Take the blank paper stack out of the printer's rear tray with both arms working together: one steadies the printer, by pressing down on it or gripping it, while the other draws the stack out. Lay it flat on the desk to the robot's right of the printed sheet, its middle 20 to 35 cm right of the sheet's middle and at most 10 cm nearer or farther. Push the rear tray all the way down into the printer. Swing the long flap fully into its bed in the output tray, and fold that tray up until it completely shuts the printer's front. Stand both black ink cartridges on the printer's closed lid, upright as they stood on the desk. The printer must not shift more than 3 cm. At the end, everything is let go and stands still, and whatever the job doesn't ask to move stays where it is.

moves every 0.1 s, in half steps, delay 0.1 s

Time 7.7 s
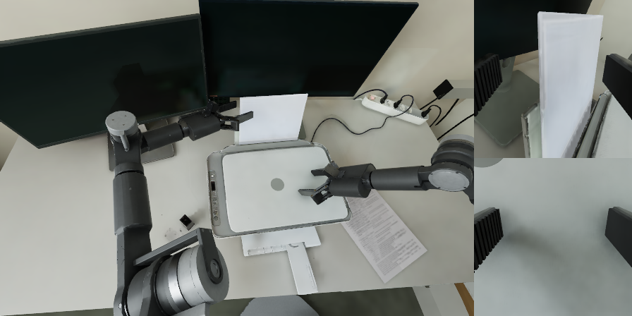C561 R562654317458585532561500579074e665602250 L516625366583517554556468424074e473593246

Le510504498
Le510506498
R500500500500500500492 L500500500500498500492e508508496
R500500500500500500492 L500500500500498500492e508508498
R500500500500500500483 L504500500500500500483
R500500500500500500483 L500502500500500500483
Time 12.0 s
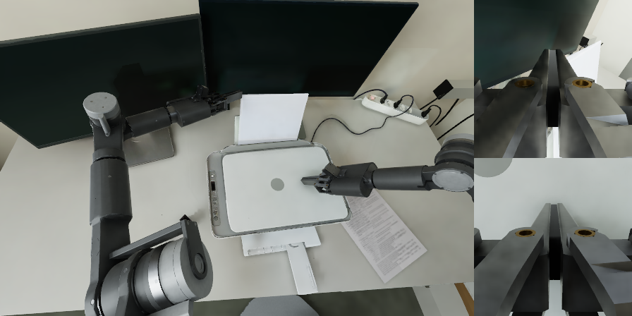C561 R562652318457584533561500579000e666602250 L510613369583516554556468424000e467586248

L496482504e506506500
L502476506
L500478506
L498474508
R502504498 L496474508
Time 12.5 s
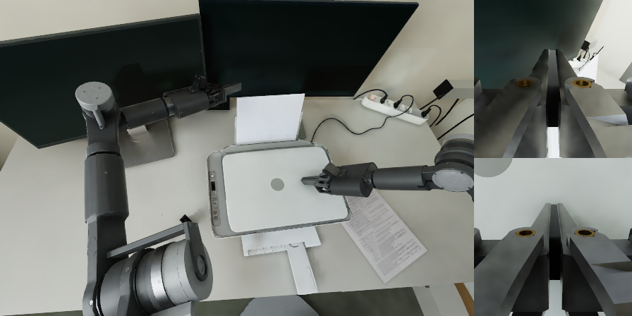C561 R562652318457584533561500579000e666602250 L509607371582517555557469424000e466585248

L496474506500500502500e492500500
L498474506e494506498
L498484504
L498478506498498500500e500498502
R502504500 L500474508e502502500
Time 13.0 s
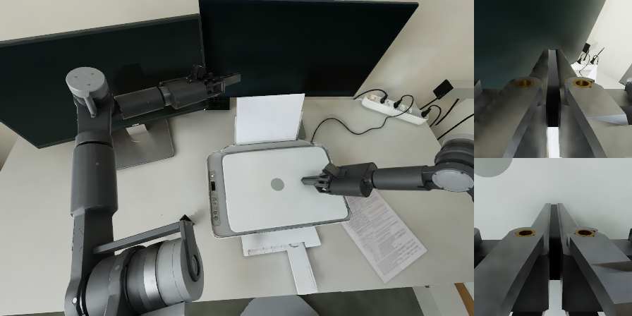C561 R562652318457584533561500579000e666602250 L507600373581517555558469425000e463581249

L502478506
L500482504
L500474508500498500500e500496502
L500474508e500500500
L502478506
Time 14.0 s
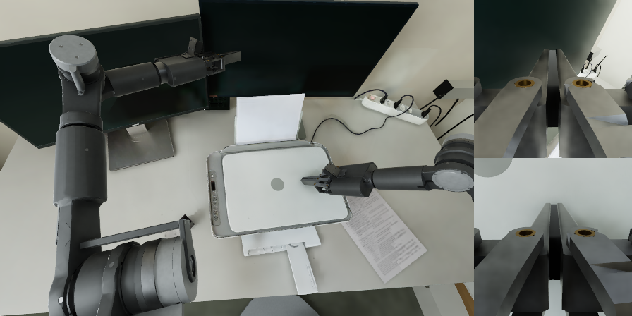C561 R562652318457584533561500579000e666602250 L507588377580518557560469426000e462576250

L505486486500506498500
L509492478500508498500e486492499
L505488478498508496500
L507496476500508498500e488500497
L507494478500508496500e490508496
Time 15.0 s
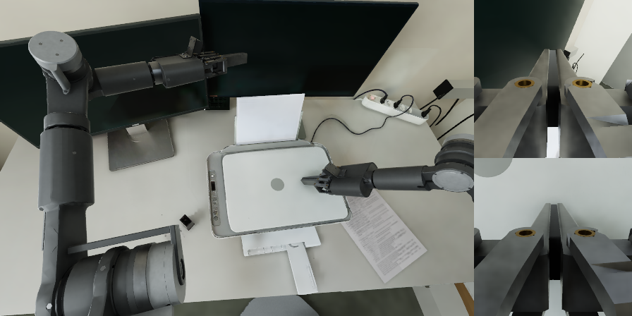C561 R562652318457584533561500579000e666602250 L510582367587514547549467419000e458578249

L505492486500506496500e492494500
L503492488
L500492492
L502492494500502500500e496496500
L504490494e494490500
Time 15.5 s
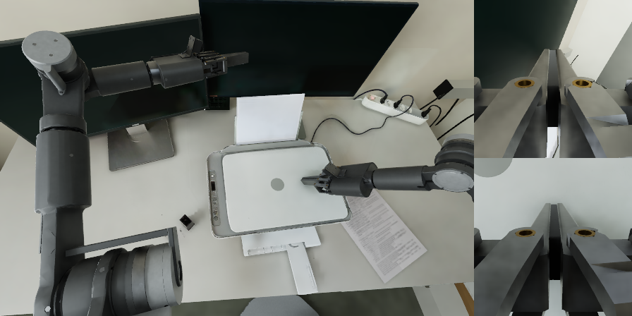C561 R562652318457584533561500579000e666602250 L511580364588513545546466418000e457579248

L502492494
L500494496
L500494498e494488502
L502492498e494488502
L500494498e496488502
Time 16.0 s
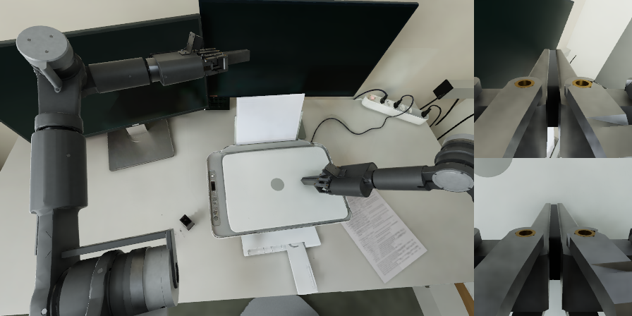C561 R562652318457584533561500579000e666602250 L511578363589513544546467418000e456579248

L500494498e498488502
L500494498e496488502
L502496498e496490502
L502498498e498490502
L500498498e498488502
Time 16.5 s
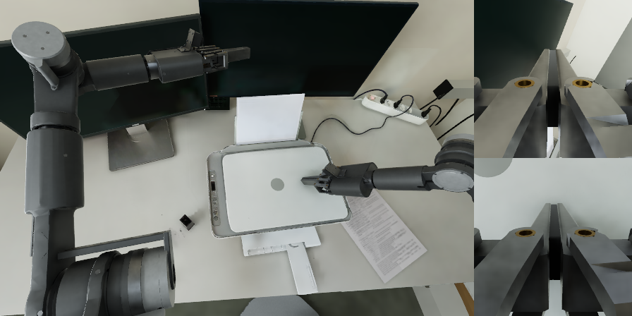C561 R562652318457584533561500579000e666602250 L511576363589513544546467418000e455579248

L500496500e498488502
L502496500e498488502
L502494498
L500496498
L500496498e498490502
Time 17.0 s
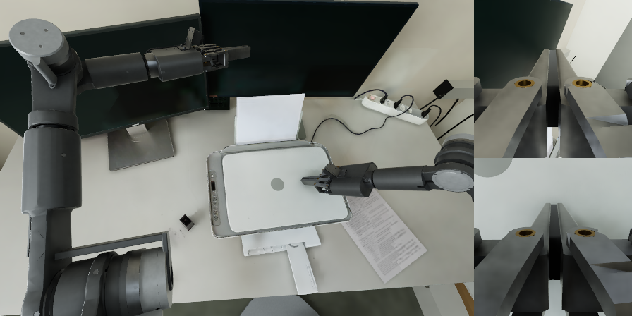C561 R562652318457584533561500579000e666602250 L511575363589513544546467418000e454578247

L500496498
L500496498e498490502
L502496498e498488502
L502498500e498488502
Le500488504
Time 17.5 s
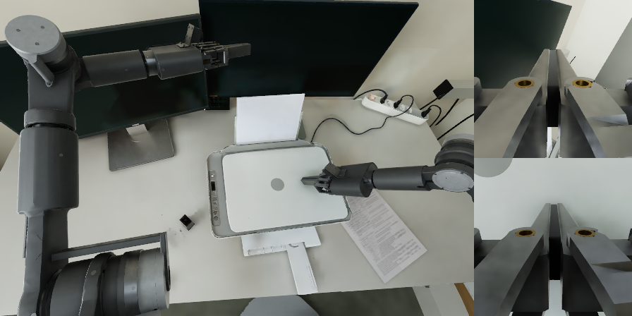C561 R562652318457584533561500579000e666602250 L511574363589513544546467418000e453578247

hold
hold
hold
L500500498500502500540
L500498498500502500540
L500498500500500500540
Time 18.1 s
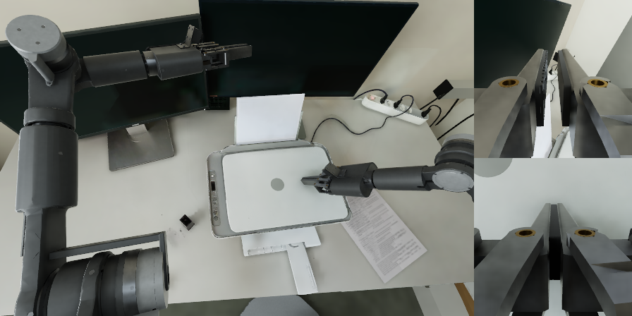C561 R562652318457584533561500579000e666602250 L511574363589513544545467417018e453577247

L500500500500500500540
L500500500500500500534
L500500500500500500521
L500500500500500500508
hold
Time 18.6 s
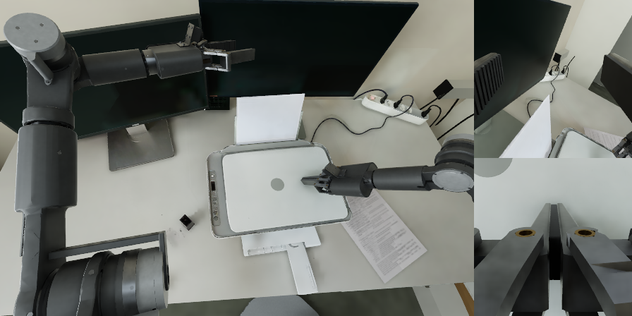C561 R562652318457584533561500579000e666602250 L511574363589513544545467417072e452578247

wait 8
L492518502e492508496
L476568507502492502500e473540481
L460628506504486504500e452580456
L459688488500486506500e441594439
L463706472494486508500e439590431
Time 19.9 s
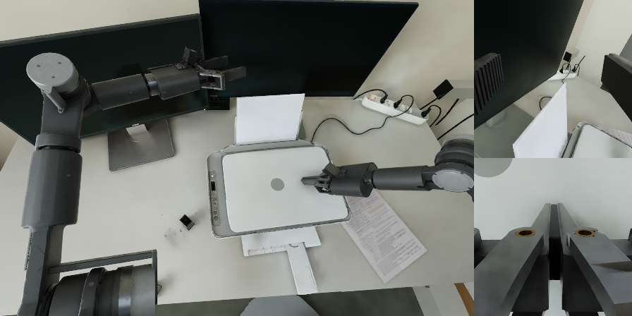C561 R562652318457584533561500579000e666602250 L506590364586511550551470420072e447586242

L476690459492492508500e449572436
L486632463492496506500e468542456
L493558484494498502500e485518479
L498512494
hold
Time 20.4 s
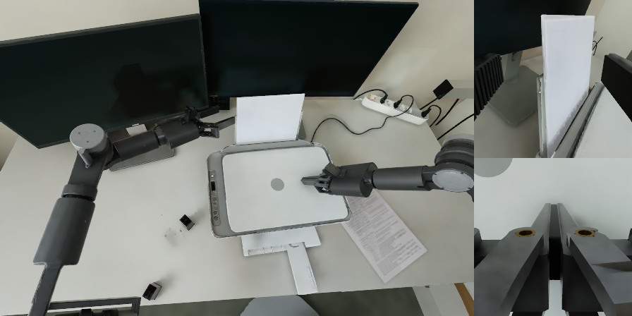C561 R562652318457584533561500579000e666602250 L502622358582517555557468424072e438600231

hold
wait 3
L513504515e513496513
L548512544500498500500e548482540
L581512558e573472557
L578506542e564474545
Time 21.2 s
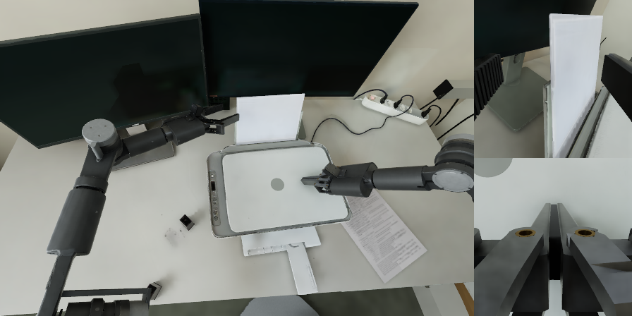C561 R562652318457584533561500579000e666602250 L507625364581517556558468425072e443598235

L543496518e529488519
L512494505
L502500500
hold
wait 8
L498500500500500502492
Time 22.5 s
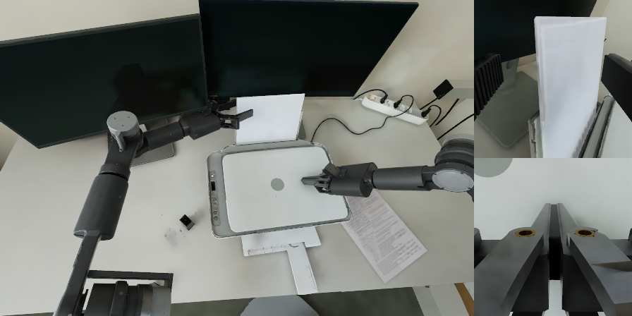C561 R562652318457584533561500579000e666602250 L515625367582517555557468425072e451594241

L498500500500500502492
L500500500500500500483
L500500500500500500483
L500498500500500500483
L500498500500500500483
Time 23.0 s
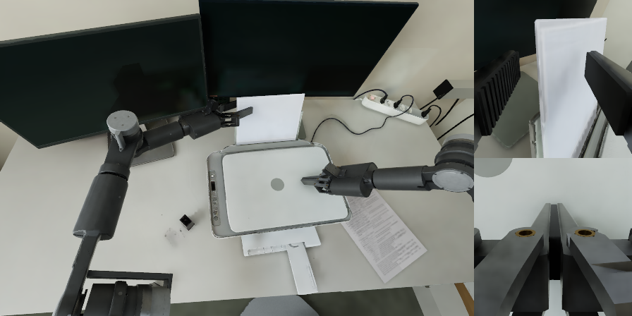C561 R562652318457584533561500579000e666602250 L515625368582517555558469425048e450594241

L500500500500500500483
L500500500500500500483
L500500500500500500483
L500500500500500500484
L500500500500500500486
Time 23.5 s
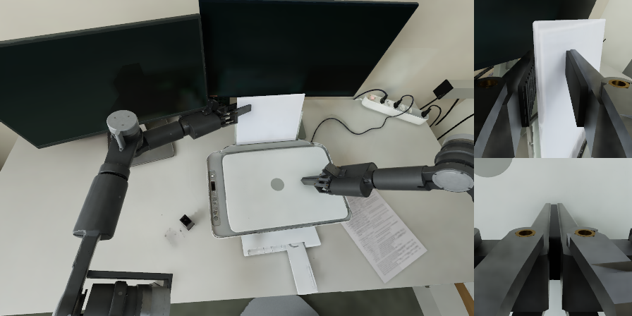C561 R562652318457584533561500579000e666602250 L516624367582517555557468424020e450594241

L500500500500500500487
L500500500500500500492
L500500500500500500492
L500502500500500500492
hold
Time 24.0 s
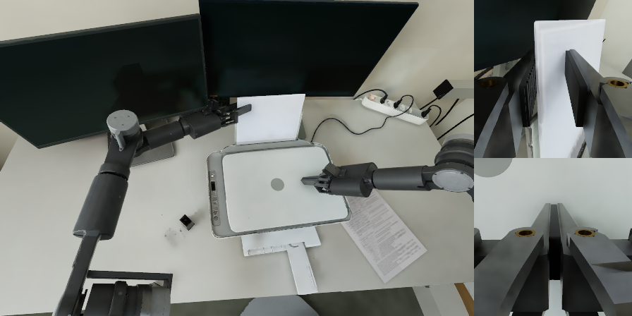C561 R562652318457584533561500579000e666602250 L516624367582517555557468424020e450594241

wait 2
L496492502
L494486504
L496486504
L496486506
L494486506
L494484506
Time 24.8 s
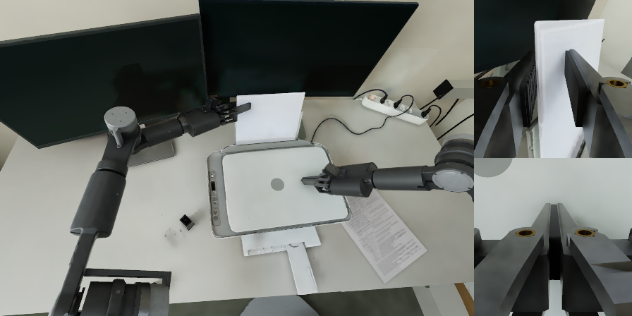C561 R562652318457584533561500579000e666602250 L515622368582517554557468424019e450593242

L494486504
L496488504
L494490504
L494490504
L496492504
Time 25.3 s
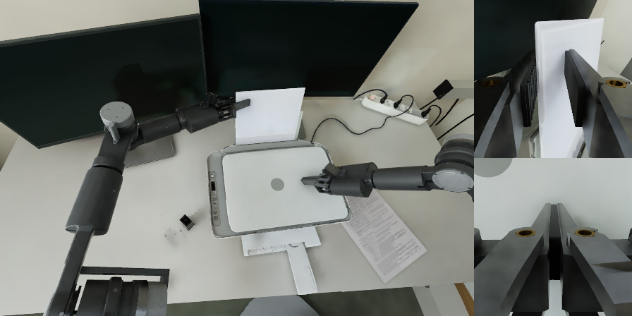C561 R562652318457584533561500579000e666602250 L514619368582517554557468424019e450591242

R502504500 L496492504
R502504500 L496490504
L498492502
R502504498 L498494502
L496496502
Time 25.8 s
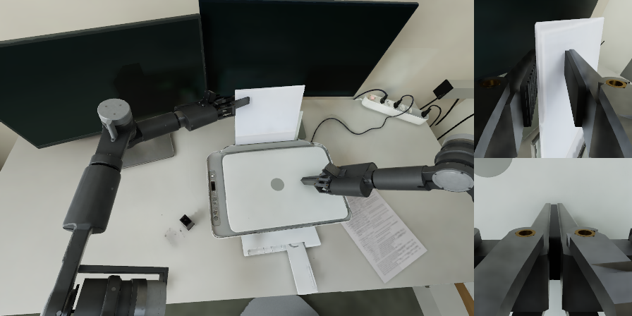C561 R562652318457584533561500579000e666602250 L514618369582517554557468424019e450590243

L496494504
L498494502
L498492502e496504498
L496494502
L496492504
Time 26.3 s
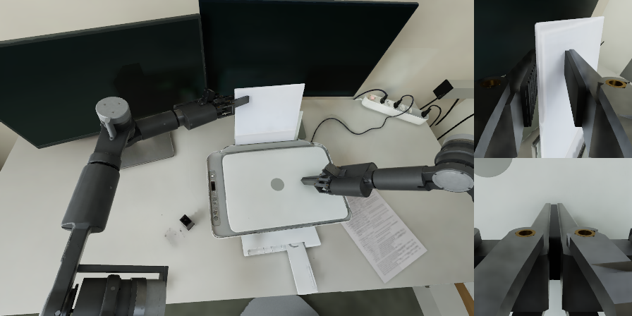C561 R562652318457584533561500579000e666603250 L513617369582518554557468424019e450589243

L498492504
L498492504
L498494502
L498494502
L498498502
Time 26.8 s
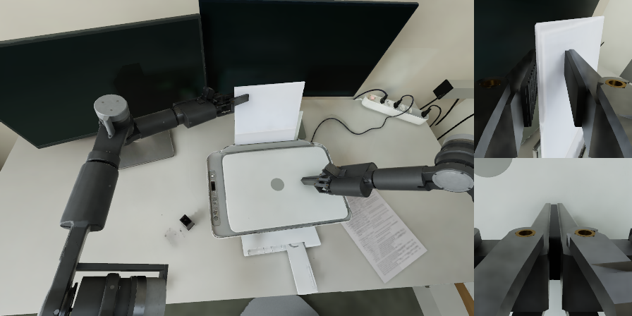C561 R562652318457584533561500579000e666603250 L513616369582517554557468424019e450588243

hold
L498496502
hold
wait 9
L498488504
L496476508
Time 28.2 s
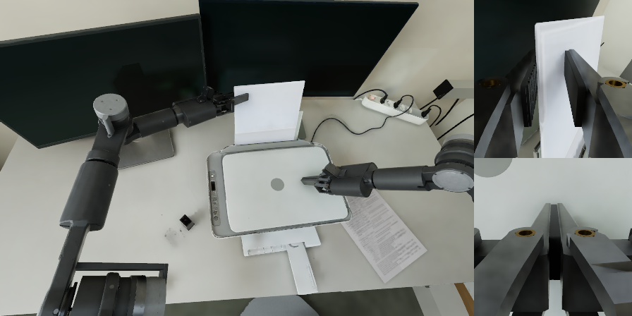C561 R562652318457584533561500579000e666603250 L513615370582517554557468424019e450588244

L496480506
L496480506e494498498
L496476508e494494500
L498478508e494496500
L498478506502498502490e490496498
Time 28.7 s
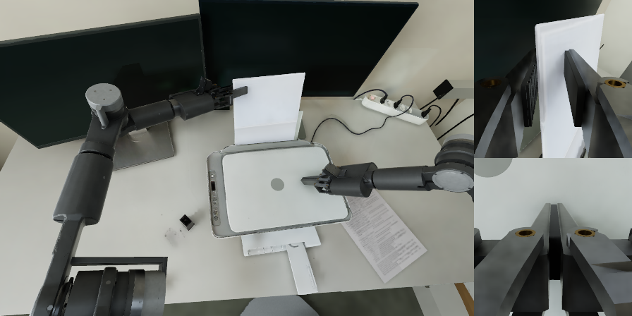C561 R562652318457584533561500579000e666603250 L512610371582518554557468424018e450584245

L498474508e488494497
L494486504
L496482506
L496476508
L496480508
